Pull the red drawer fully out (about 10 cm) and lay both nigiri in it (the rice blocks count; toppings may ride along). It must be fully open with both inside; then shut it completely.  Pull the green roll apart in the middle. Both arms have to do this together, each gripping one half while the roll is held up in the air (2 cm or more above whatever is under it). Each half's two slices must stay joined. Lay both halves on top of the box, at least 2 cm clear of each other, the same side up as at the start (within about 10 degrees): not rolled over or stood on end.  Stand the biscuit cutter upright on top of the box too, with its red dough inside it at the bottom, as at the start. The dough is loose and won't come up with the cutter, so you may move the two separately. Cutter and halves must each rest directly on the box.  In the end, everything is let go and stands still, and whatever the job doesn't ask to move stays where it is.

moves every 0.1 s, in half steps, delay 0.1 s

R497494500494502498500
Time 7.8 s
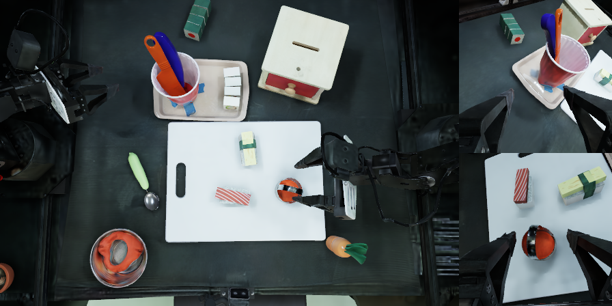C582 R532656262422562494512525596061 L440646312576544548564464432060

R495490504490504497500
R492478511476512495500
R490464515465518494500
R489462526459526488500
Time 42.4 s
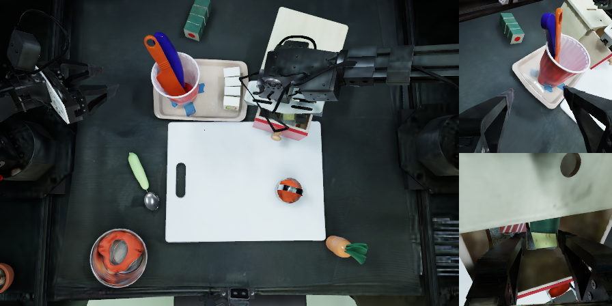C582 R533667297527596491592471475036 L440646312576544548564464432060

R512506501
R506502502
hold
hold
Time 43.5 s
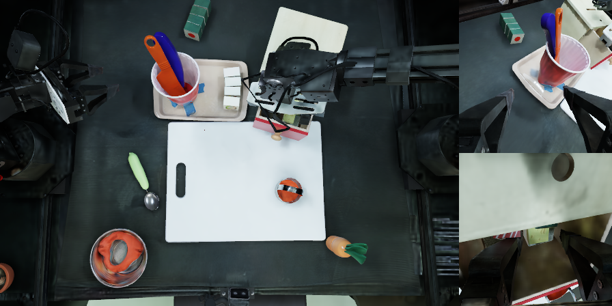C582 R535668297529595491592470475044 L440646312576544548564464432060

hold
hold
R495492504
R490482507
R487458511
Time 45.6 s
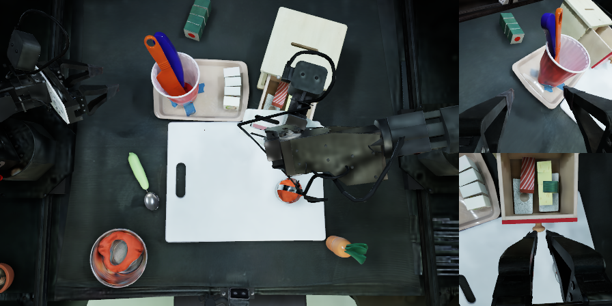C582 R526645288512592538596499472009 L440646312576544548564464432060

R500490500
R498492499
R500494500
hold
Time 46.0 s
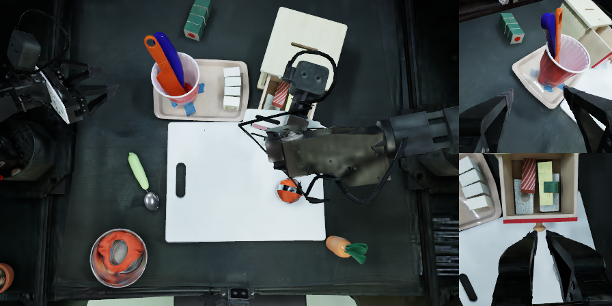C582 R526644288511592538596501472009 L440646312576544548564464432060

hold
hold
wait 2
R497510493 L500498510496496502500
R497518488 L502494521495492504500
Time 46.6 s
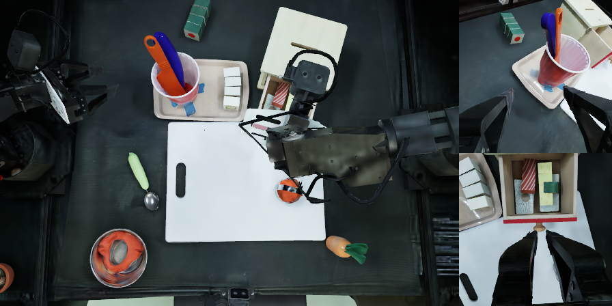C582 R526643288511592538596501471009 L440647312575545548564464432060

R494544474 L505490548489484509500
R493568465 L509484570483478513500
R495586469498496496500 L509482580481476513500
R500594480 L509482580481478513500
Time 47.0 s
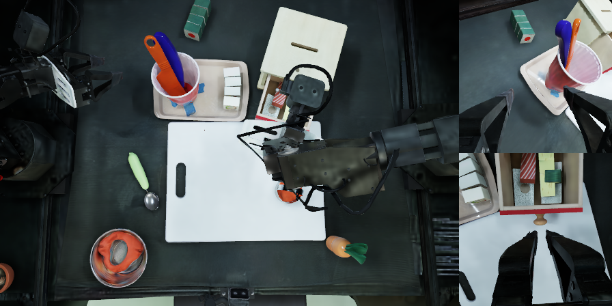C582 R525652283509592538596502472009 L441646321567555550573463443060

R501578491 L507484566486482510500
R509562519 L507482569491488513500
R514552542 L509478577493492517500
R513538544 L505480565496494512500
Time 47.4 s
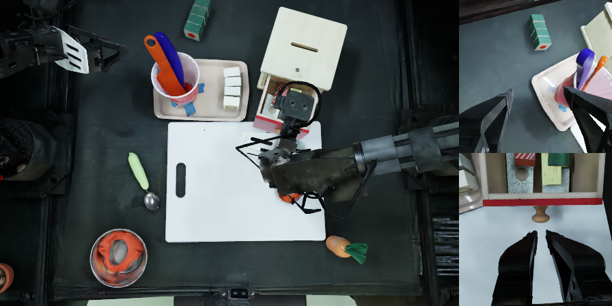C582 R525662284508592538596502474009 L443644332557566549581465452060

R517524562 L505478565496494512500
R524514576 L506478571495494514500
R520508571 L505478565496496512500
R521502574 L506478571496494512500
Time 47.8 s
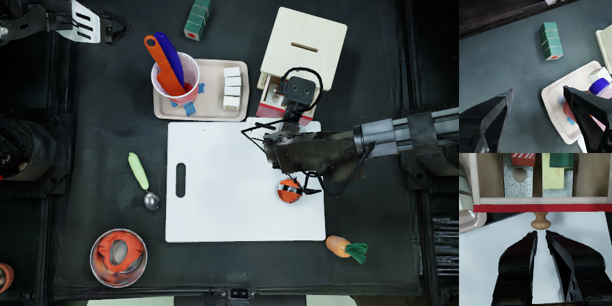C582 R528665292510592538596501474009 L445643341551572547584470456060

R524502576 L509478577494494515500
R519502563 L507478562496494512500
R518502557 L518486554497494510500
R516502553 L532492555496494512500
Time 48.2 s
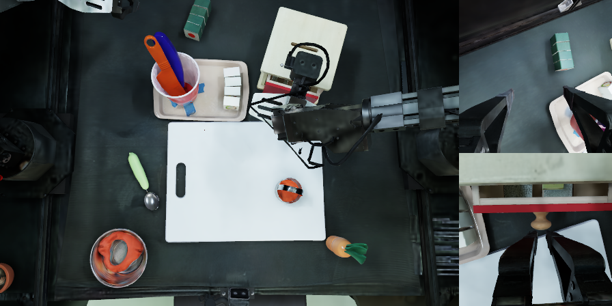C582 R531665304510592538596501473009 L447642353542579545589476460060

R513504544 L553506540496496517500
R510502537 L566516520496496517500
R508502520 L551508507499500512500
R505502513 L549508503499500512500
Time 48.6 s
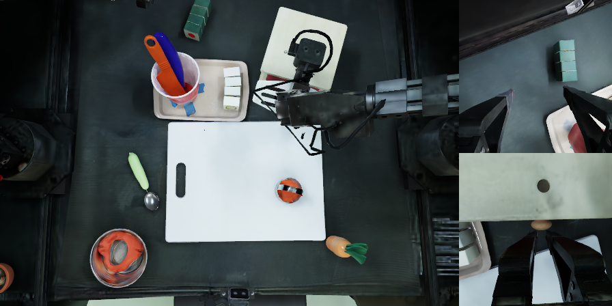C582 R532665308510592538596501473009 L455647357533585541592482464060

R505502511 L556512503497496515500
R505502511 L549506500497498510500
R505502511 L553508498497500510500
R505502511 L552506503497496510500
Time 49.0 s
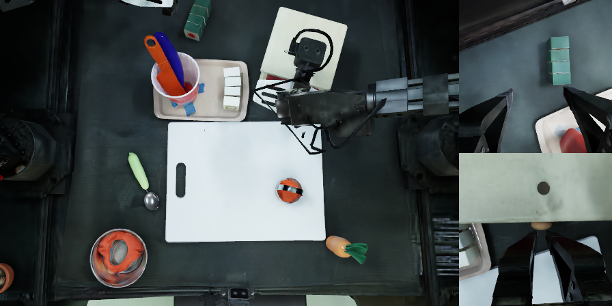C582 R533665309510592538596501473009 L464652356524589538593489466060

R504502508 L549506503497496510500
R504502505 L546500501499498509500
R503502507 L537496504500498507500
R504502505 L531492505501498506500
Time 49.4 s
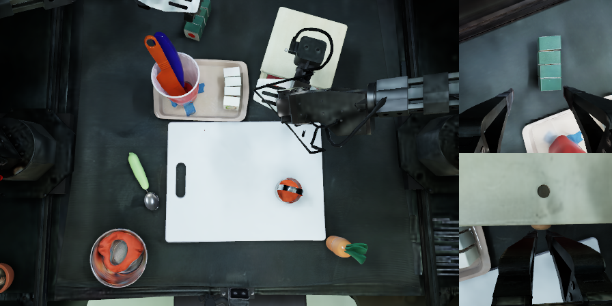C582 R533665309510592538596501474009 L472658355515593534595496469060

R504502505 L525488506
R504502505 L521486505502498501500
R501500506 L518482506
R501500506 L515480506503498500500
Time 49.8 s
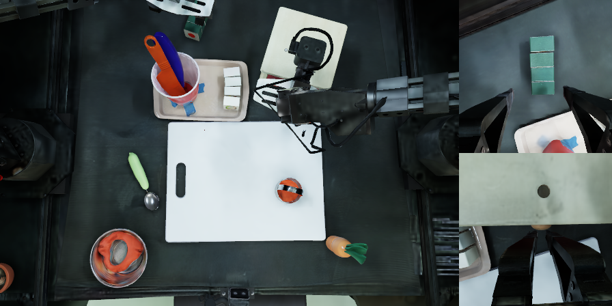C582 R533665309510592538596501473009 L475660355512594533595499469060

R502502504 L518480506
L518480506503498500500
L515480506
L510476507
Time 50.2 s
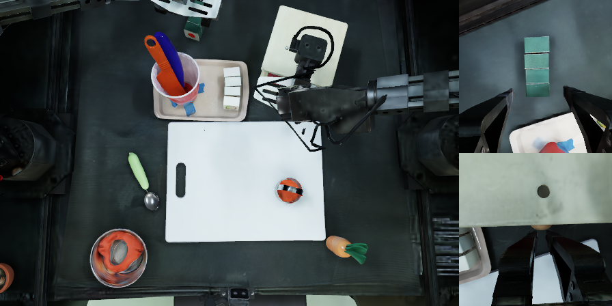C582 R533665310510592538596501473009 L478661354509594532595501470060

L507472507
L505472506
L504472508
L503472507
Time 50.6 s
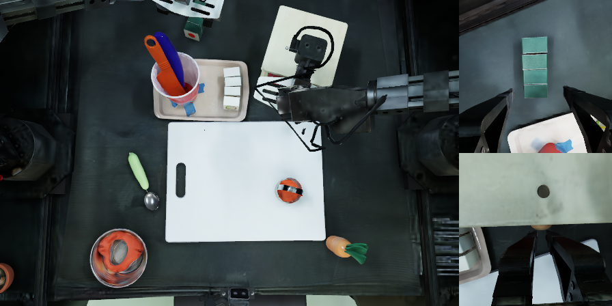C582 R533665310510592538596501473009 L478662354509594532595501470060

L503472507
L503474507
L504476505
L500482503
L500490503
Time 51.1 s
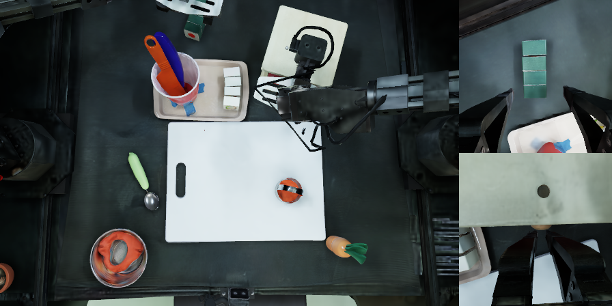C582 R533665310510592538596501473009 L479659355511594534595500470060

L499494502
hold
hold
hold
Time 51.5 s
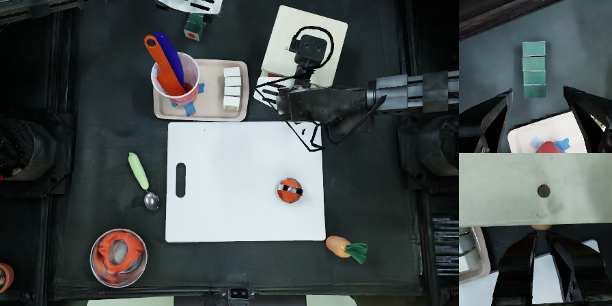C582 R533665310510592538596500473009 L479658355511593534595500470060

hold
hold
R497492490502500501540 L497512500
R493486483502500501540 L493524500
R485464470506490502532 L492552504
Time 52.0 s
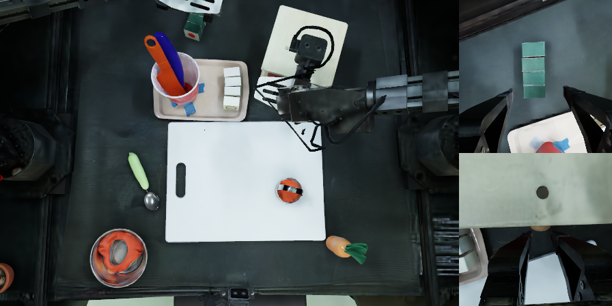C582 R534665310512591539596499472041 L479658355512593535595499470060

R474440457510478507513 L490576507
R469412461519462511500 L491590506
R471396472526452516500 L487590508497498505500
R481392482531444515500 L490570507495498507500
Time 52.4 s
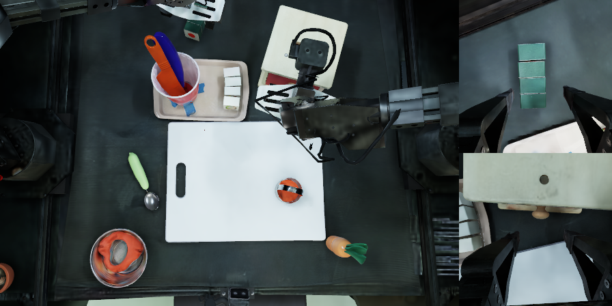C582 R532656307505588548599502485053 L480667356513593535595498469060

R489394487532442513500 L494554505497498505500
R493394490534440514500 L494534505
R494396488534438514500 L495524504
R503404495533438512500 L493518503
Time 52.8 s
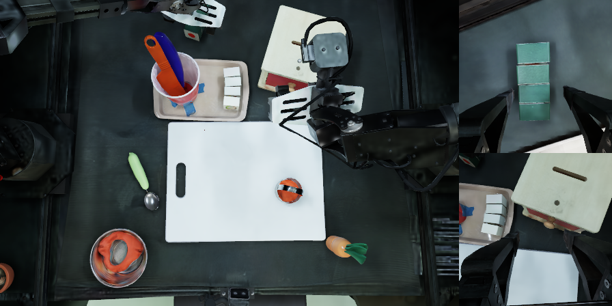C582 R531635307477574564597508524053 L480673357512593535595499470060

R512414501533440512500 L493518503
R530432517532442513500 L493518503498498503460
R541448525532442513500 L493518503498498503460
R542460527527450510500 L496512502499500502474
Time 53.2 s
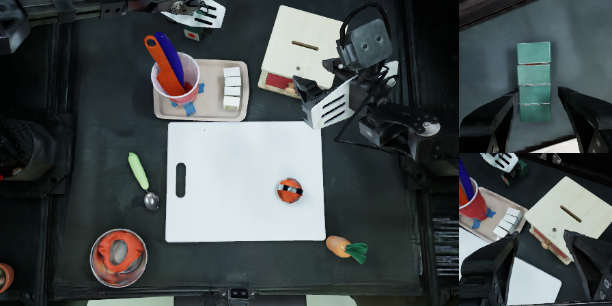C582 R535622310450558565581505558053 L479674357511593534595499470037

R539470528524458507500 L497508500499500502485
R526480519515470506500 L497508500499500502485
R517488510509478504500 L497508500499500502485
R506496499504488501500 L500494503
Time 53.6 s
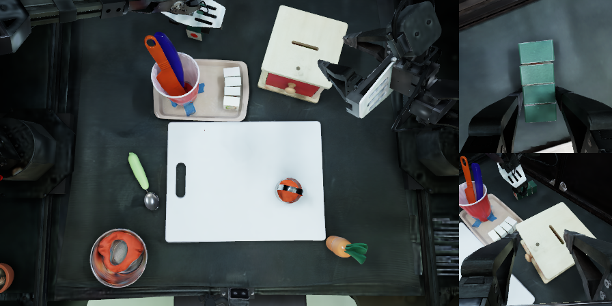C582 R542617315436548560569500573053 L479674357511593534595499470037

R499502494502494501500 L505480506
R494504491 L508456503500504500490
R493504490 L508432499500506497490
R493502490 L521416488502520494490
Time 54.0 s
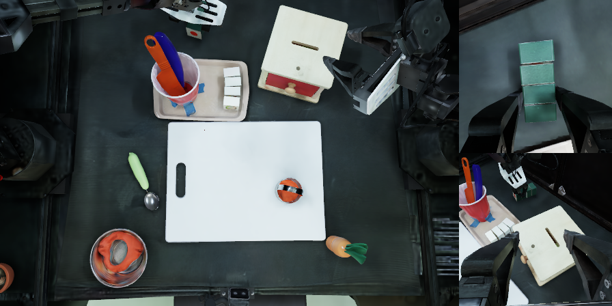C582 R543617316436547561568498573053 L479671357509594532595501469037

R493504490 L534406480504536488490
R494504491 L548410470506550485490
R496502492 L554416465506558482490
R496502495 L562418458504562481490
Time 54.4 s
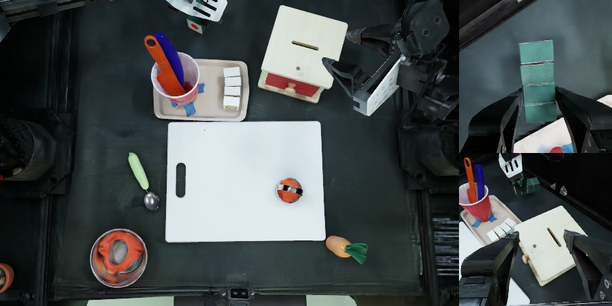C582 R542617315435547560567499574053 L484659355523593529583497444037

L567416454504564481490
L571414452505566479490
L571412452505566479490
L569412451504566481490
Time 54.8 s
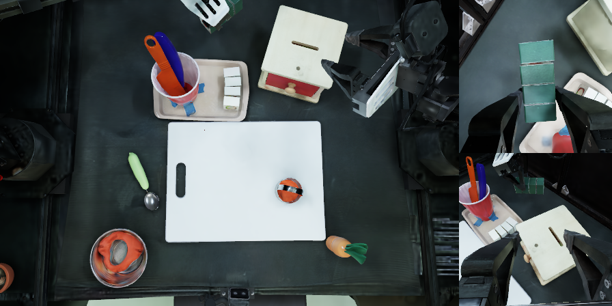C582 R542617315434547559567499574053 L494650349540590517553493415036

L568412453502564480490
L569422448502564480490
L571436445501566481490
L573458442500566483490
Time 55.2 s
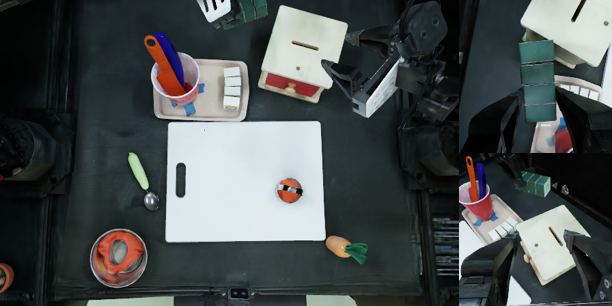C582 R542617315434547559567499574053 L504638342552586501514492401036

L579470438499566484490
L582476433499566484490
L583476432500566483490
L579476431500566483490
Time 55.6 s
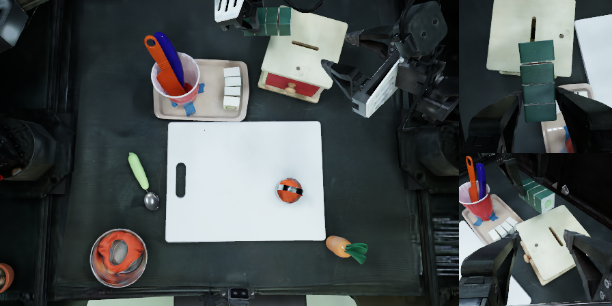C582 R542617315434547559567499574053 L517636335554582480474493404036

L578474433502566484490
L566476439500556486490
L557476445499548487490
L541476456500536490490
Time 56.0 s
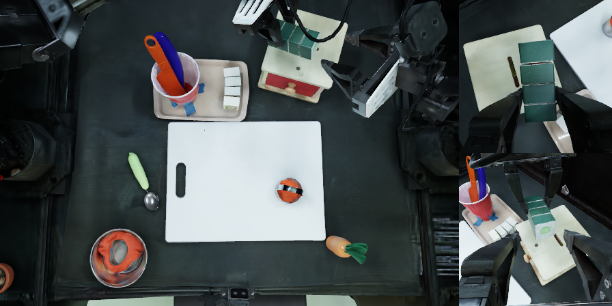C582 R542617315434547559567499574053 L528635327549579463443497418036

L531476463499528492490
L519476474499516492490
L511478478499510494490
L508476479499506494490
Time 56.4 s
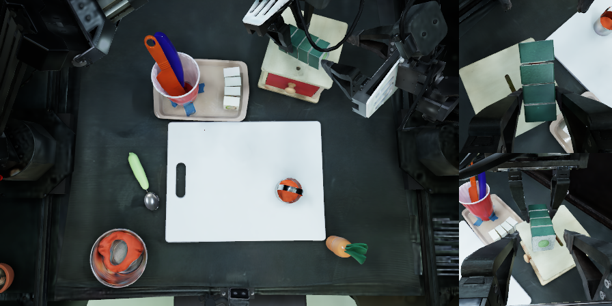C582 R542617315434547559567499574053 L531635325546578459436498424036

L508478479499506494490
L507478480499504494490
L507480480499504494490
L504480483499504494490
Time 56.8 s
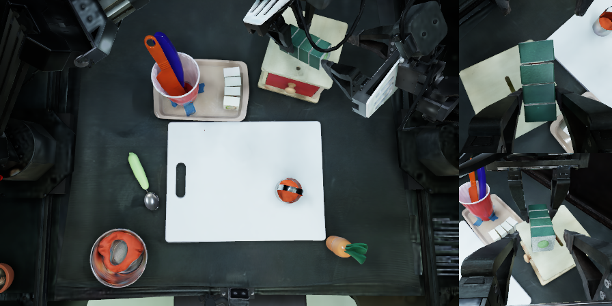C582 R542617315434547559567499574053 L532634325546578458435498424036

L501484488
L501484496
L498488499
L498490499
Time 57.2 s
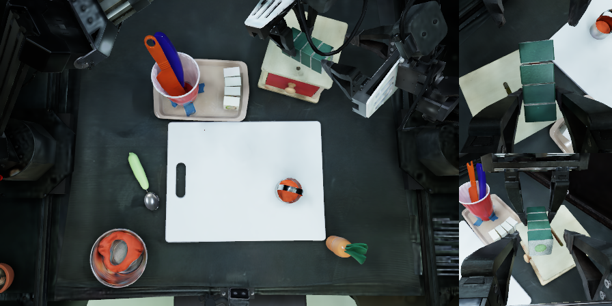C582 R542617315434547559567499574053 L533633323547577457433499425036

L498494499
hold
hold
hold
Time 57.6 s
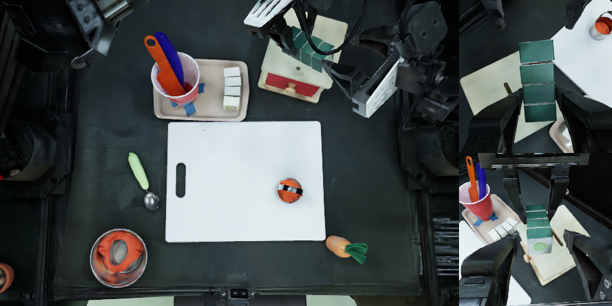C582 R542617315434547559567499574053 L532632323547577457433499425036

hold
R496510502
R494518505500498500500
R483536513498496499500
R480552520498496499500
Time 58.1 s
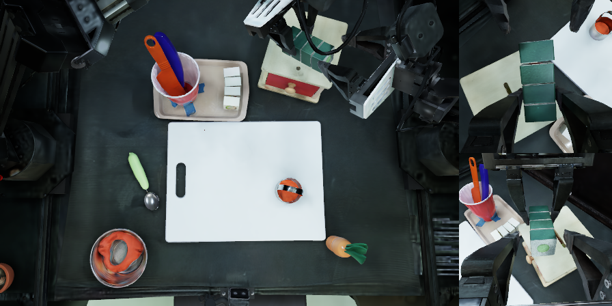C582 R539619315432546557565500576053 L532632323547577457433499425036

R490546520
R489540519
R488534521
R493532520500500497500
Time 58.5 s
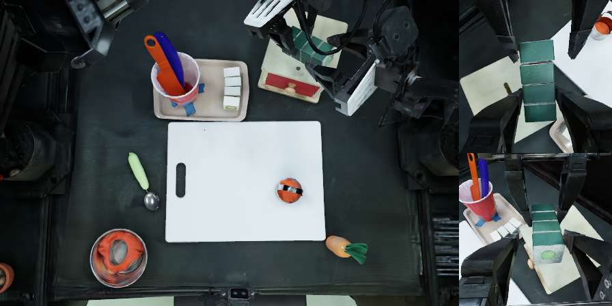C582 R536624317432546557564501577053 L532633323547577457434499425036

R497524515 L502498497
R497524510 L507494490
R501522506 L509492484
R502522504 L510492483
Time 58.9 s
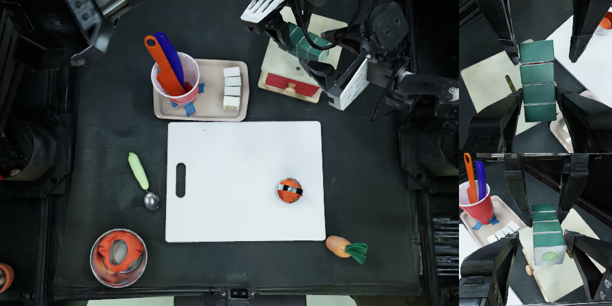C582 R534625320431545557564501577054 L531633325547578458435498424036

R503520502 L512492484
R504520501 L511492481
R503520500496500495466 L511492481
R504520501496500495466 L511492481
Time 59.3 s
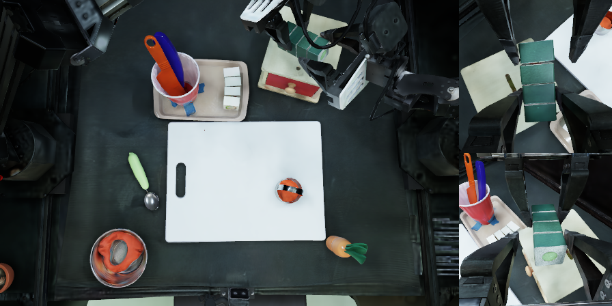C582 R535626321432545558565501576043 L530633326546578458434498424036

R501520496498498496478 L513492482
R497520490498496496484 L516492482
R497520490498496496484 L516492482
R498520489496496495484 L514492480
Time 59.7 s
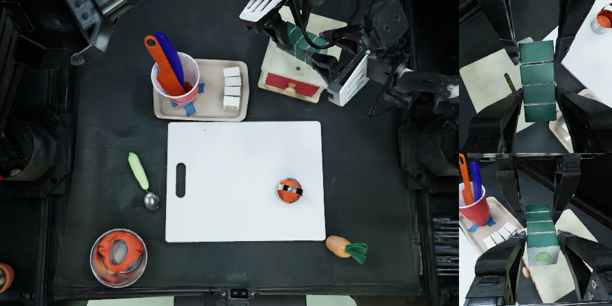C582 R535626322432545558566501575037 L530634326546578458434498425036

R501518488496496495490 L513492482
R502516487496496495490 L512494484
R507514483498496496490 L507494487
R510510480 L501494491
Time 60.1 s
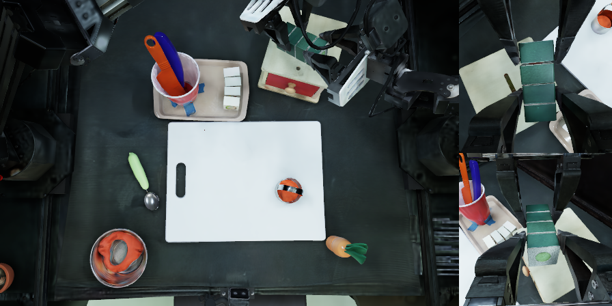C582 R535626321433546558566501575037 L530634325546578458434498425036

R510508480 L499492494
R513508482 L493494503
R516508484 L489498512
R517508487 L486498517
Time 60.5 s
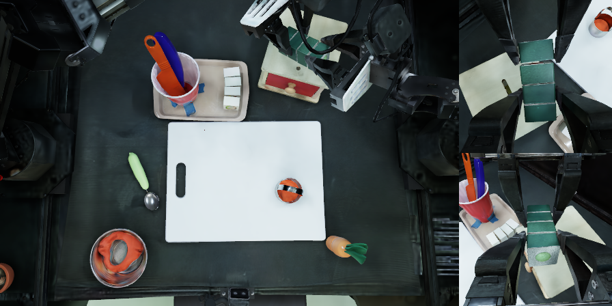C582 R536625318432546557564501577037 L531634323547576456433499426036

R516510492 L483502524
R516510494 L480504528
R514512498 L481504530502496504490
R514514500 L481504530502496504490
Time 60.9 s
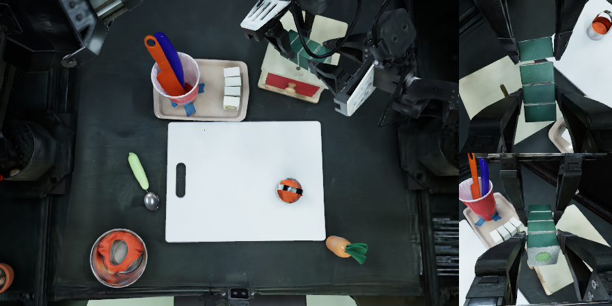C582 R537625317431546556563501577037 L532633321548576455432500427036

R513514502 L481504530502496504490
R512514504 L483504530502496504490
R509510504 L486506527
R508508503 L488508523
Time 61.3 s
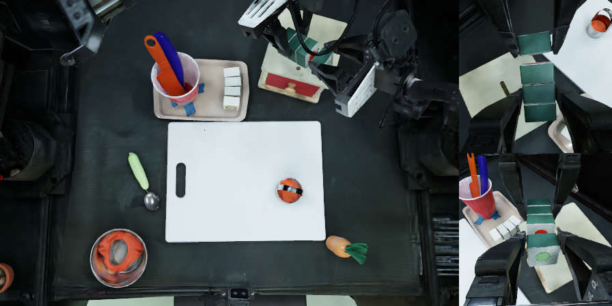C582 R537626317432547556564501577037 L530633323547576456432499427036

R506506502 L494506518
R505504503 L497504508
L500504500
hold
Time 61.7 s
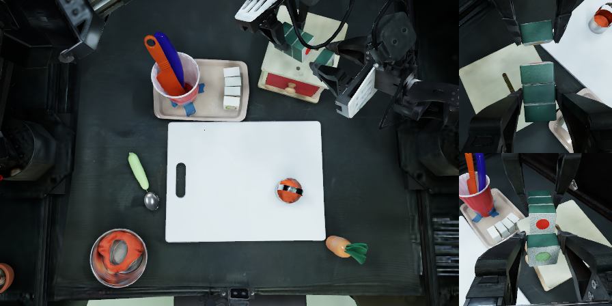C582 R538627317432547556564500577037 L529633325547577457433499426036

hold
hold
L500504500
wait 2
R497496500
R496496502
R491492509500504500490
R486488512
R482484514502506501490
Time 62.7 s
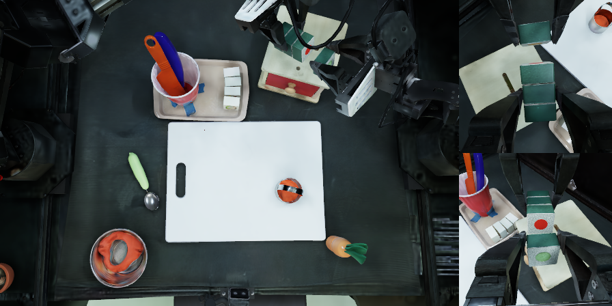C582 R538627318433548557564500577037 L529634325547577457433499426036

R482484514
R483486510
R485488511
R483490510
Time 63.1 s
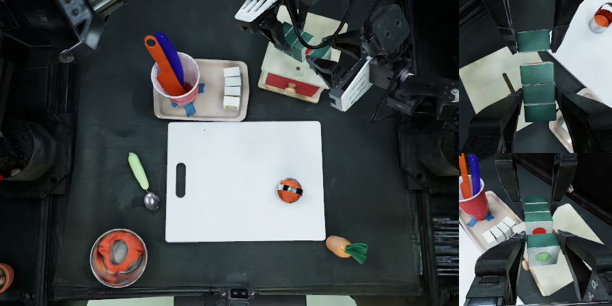C582 R537626320435548559566499575037 L529634325547577457433499426036

R485492507
R487492505
R489492502
R490490503
